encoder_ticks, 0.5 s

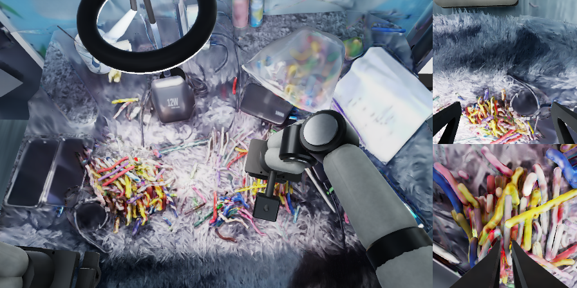R joints -46 21 -44 -56 -70 -55 -55, 524 -152 30, 7 -3 -100, 19 98 -1, 11. L joints -22 79 -28 -140 -34 -47 -77, 306 174 154, 3 -2 -100, 2 100 -2, 89. Camera 310 -79 683, 38 6 -92, 5 -100 -5
1523,2282,1550,1412,1246,1426,1424,11,1800,2944,1727,455,1659,1511,1169,89

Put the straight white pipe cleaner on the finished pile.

1524,2282,1549,1411,1248,1427,1422,0,1805,2946,1726,449,1653,1515,1172,89
